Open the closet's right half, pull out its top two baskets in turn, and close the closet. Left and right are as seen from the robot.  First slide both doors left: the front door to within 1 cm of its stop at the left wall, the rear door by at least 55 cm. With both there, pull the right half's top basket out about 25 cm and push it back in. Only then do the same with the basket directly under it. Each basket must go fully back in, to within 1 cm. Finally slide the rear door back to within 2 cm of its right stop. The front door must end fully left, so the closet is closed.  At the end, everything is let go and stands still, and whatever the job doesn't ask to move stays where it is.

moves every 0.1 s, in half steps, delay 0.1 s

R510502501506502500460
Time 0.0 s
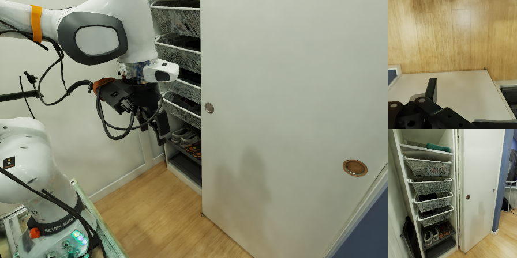C534 R470583365503600499435502576089e362507310

R519502499510504501460
R544506497525512500460
R565510499535516499460
R581514499546520500460
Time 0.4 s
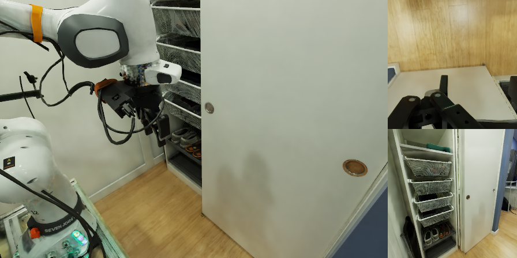C534 R474584364504600508439496579058e363507309

R590516497548520498460
R594516496550522499460
R595514494548522498461
R597512495548522500470
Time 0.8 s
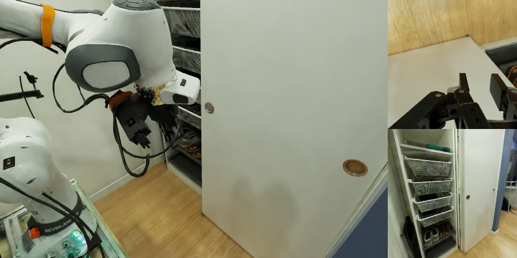C534 R485586364507595532448476582021e368505307

R600510496548522500480
R606508499548522500489
R610510498548522498500
R613512495546522498500
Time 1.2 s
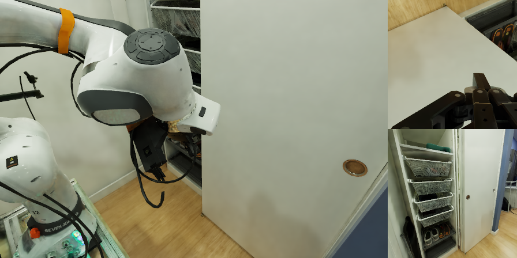C534 R496588363511585551457457580000e375503305

R616512492544522497500
R617514490542522499500
R619514488542524499500
R594510490529518499500
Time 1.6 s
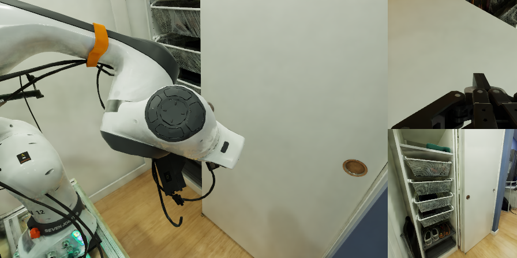C534 R512590362519568571468436570000e389503299

R592510489527518499500
R596508488530518498500
R586506490526516497500
R592510487526518497500
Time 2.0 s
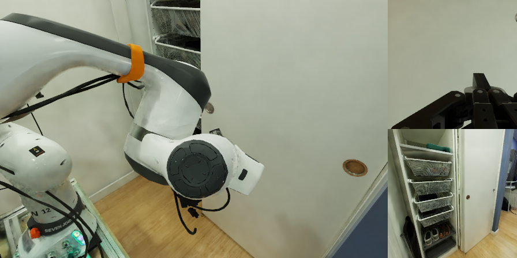C534 R523593361526556579474426561000e401505295

R599510487530520498500
R592504489528518497500
R596506490532518498500
R600506489533520499500
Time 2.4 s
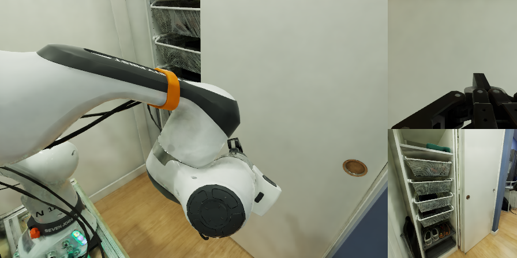C534 R533595359532548582479419555000e410509290

R596506488533520499500
R603508488533522499500
R607510487534522497500
R609510486534522497500
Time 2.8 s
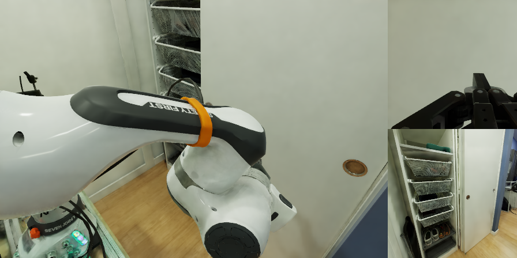C534 R545597357539537584485412546000e418518283

R612514484535522499500
R616518483535524499500
R619520482533524500500
R595516486525518498500
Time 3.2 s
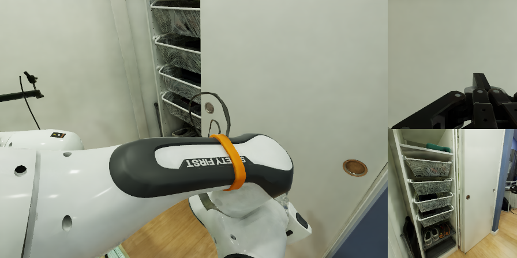C534 R560600354549524584491406532000e427531276

R595518486525518500500
R600518483525520500500
R609522479525522500500
R591520483519518499500
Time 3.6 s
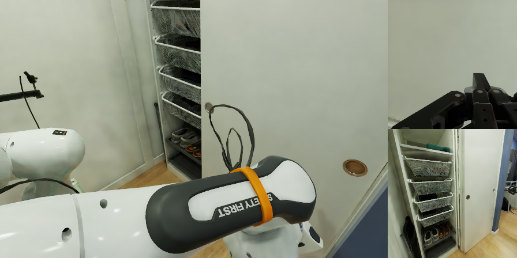C534 R570602352554517582494403524000e433541273

R595524484520518501500
R600526481522520502500
R603526480522520502500
R591524483518518501500
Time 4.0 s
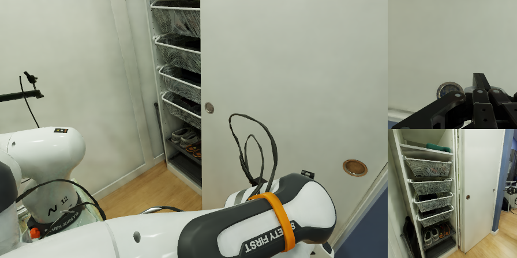C534 R582605350561509579497401514000e441552272

R583524485516516502500
R574520487514516502500
R566516486512514501500
R559514487510512501500
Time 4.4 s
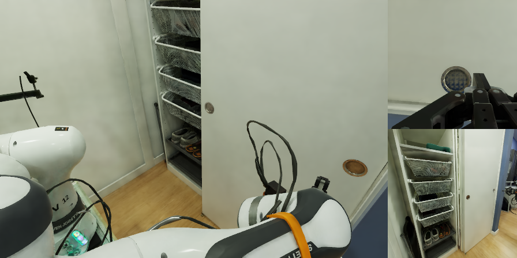C534 R591608348566505575499400506000e446560274

R553512489508510500500
R546512490508510500500
R537510493506508502500
R535508495506508502500
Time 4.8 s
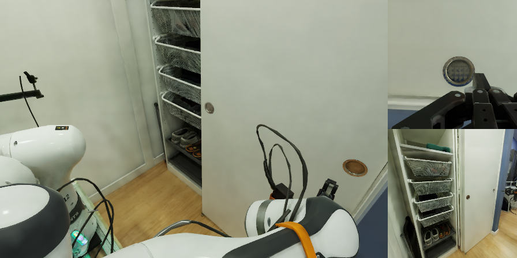C534 R595609347567502574500400503000e448563275

R535508495504508501500
R537508493504508501500
R536506495504508501500
R530504496504506501500
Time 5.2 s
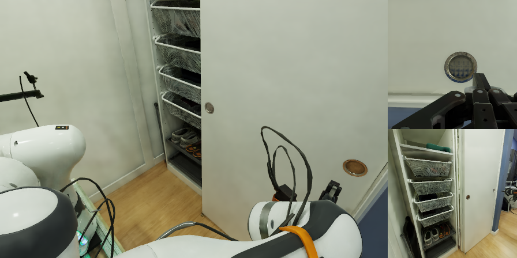C534 R597610347569501573500400501000e449565275

R525504498504506501500
R521502497
R519502497
R519500497
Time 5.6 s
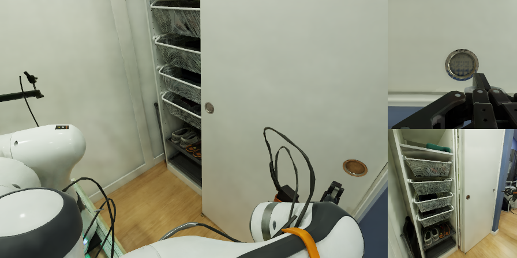C534 R598610346569501572501400500000e450566276

R516500500
R512500501
R506500502
hold
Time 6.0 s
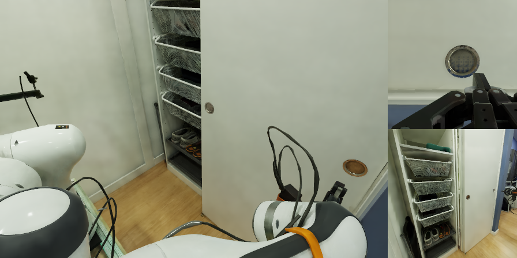C534 R601610346570500571501400499000e451567277

hold
hold
hold
hold
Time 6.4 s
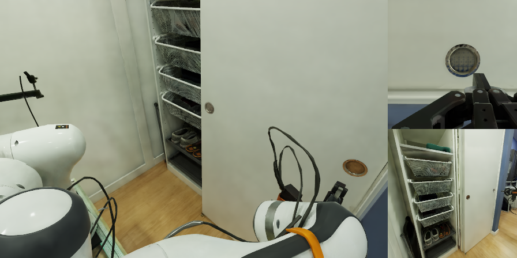C534 R601610346571500571501400499000e452568278

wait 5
R499500502
R503500505
R513502512
R523504521
R541506534
R555508542
R568512549
R575514553e568512570
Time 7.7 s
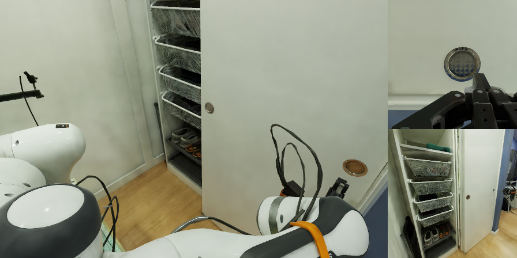C534 R605610351570499571500400499000e456569281

R574514549e565510573
R571516544
R563512535
R555508527499502502500
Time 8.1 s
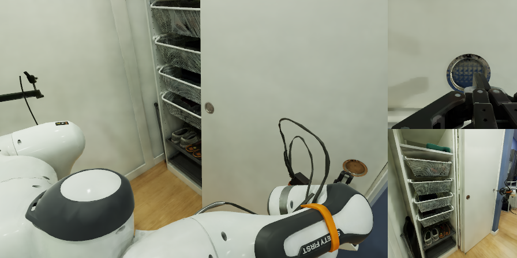C534 R613612358571500571500400500000e463570288

R545506518
R538506514
R532506513
R527506514e525490538
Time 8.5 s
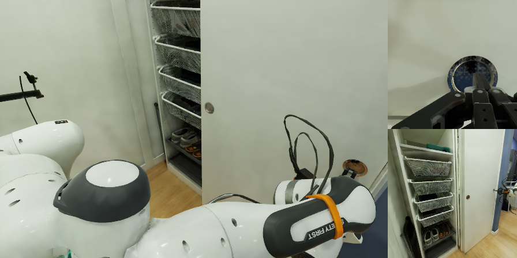C534 R618612361571500570499400500000e467572294

R525506515e523488537
R524502517
R521496516
R519490515
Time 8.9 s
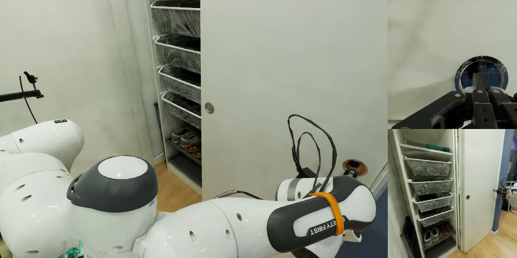C534 R621614363573500569501400499000e469572297

R513490514
R510490515
R507492514
R506492516
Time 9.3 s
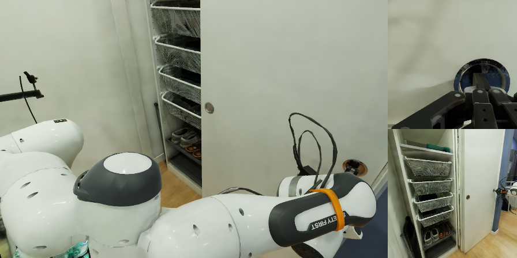C534 R622614364573500569501400500000e470573299

R502492515e510476517
R499492512e507474514
R497492512
R495490511497494497500
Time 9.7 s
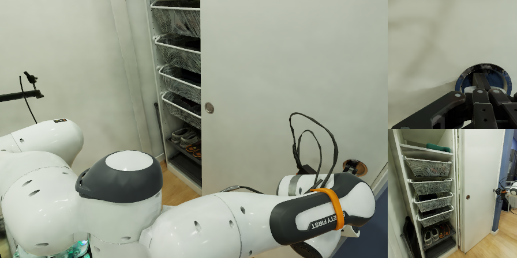C534 R622614365573500568501400498000e471572299

R493490513497494497500
R490490514496494499500
R489492518496494499500
R490492520496494499500
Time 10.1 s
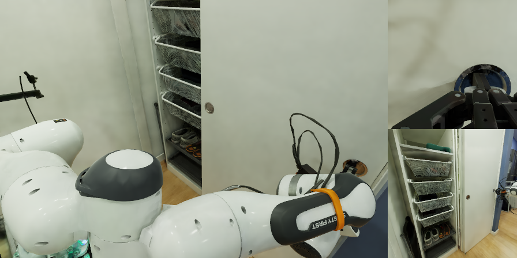C534 R622614366573499568501400498000e471572299

R493492519496494499500
R492492521496494499500
R492492521496494499500
R493492519496494499500e505474512
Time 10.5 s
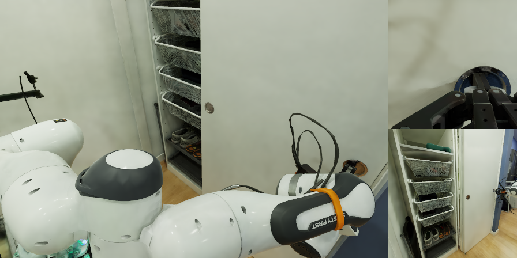C534 R622614366573499568500400498000e471571300

R493492519496494499500e505474512
R493494519496494499500
R493494519496492499500
R493494519496492499500
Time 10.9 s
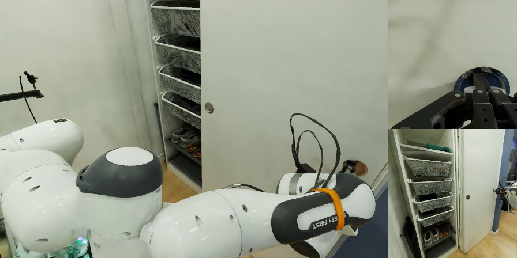C534 R622613366573499568500400499000e471571300

R495496517498494501500
R495498517
R496500515
R496500515
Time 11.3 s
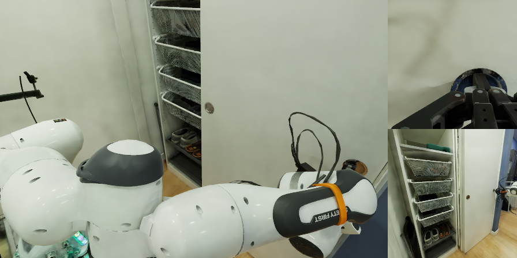C534 R621613367572501569499400502000e471568301

R496500515
R496500515
R496500515
R496500515
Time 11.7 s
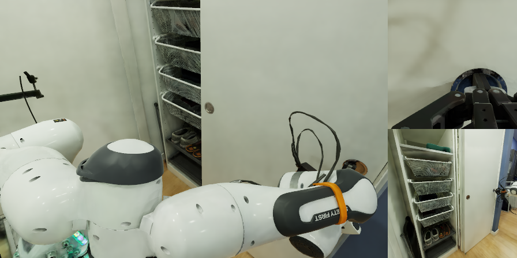C534 R621613367572501569500400501000e471568301

R496500515
R496500515
R496500515
R493500519
R490500522
R484500531
R475500539
R461500554
R449500567
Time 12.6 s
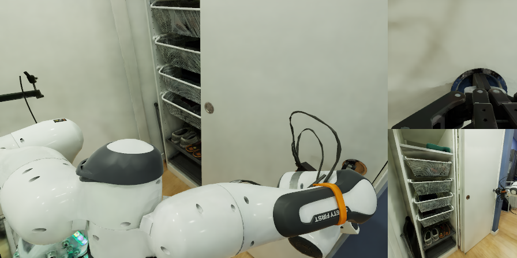C534 R621613367572501569501400500000e471568300

R434500584
R422500597
R414500607
R408500614501494498500
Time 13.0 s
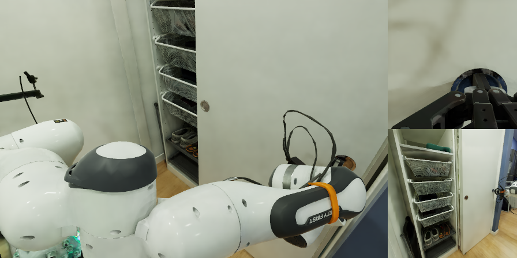C534 R614613374573502568502400500000e469567297

R418500605503494497500e486528476
R419498603503494497500e489532480
R421498601
R427498596
